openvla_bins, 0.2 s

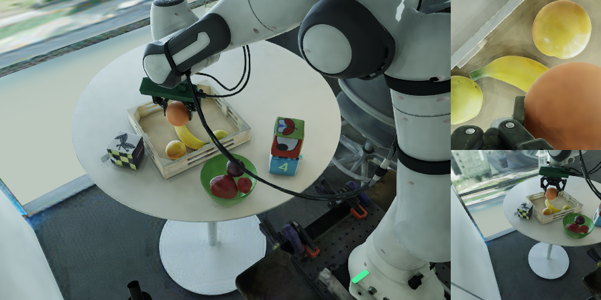R -134 -101 1049, -4 65 76, -98 -17 10, 68. Camera 879, 0 -64 -76

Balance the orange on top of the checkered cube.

109 132 122 128 128 127 83
